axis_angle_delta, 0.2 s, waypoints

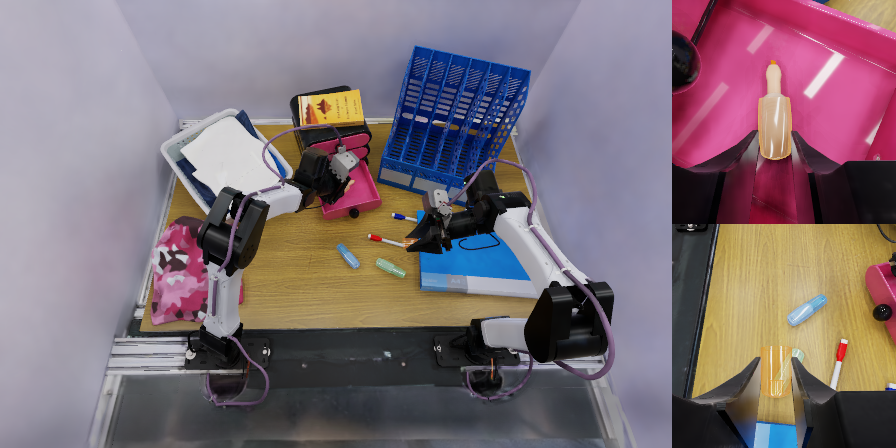R 212 -135 182, -2 93 -36, 100 2 -2, 23. L 459 24 40, 54 -60 -59, -77 -63 -6, 25. Camera -164 42 953, 48 -1 -87, -1 -100 0

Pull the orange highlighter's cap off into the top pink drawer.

right position: -0.2 0.2 1.4; rotation: 0.74 -0.55 0.40 1.9; gripper: 0.0
left position: 2.4 -0.4 -0.3; rotation: -0.21 -0.72 0.66 4.7; gripper: 0.0
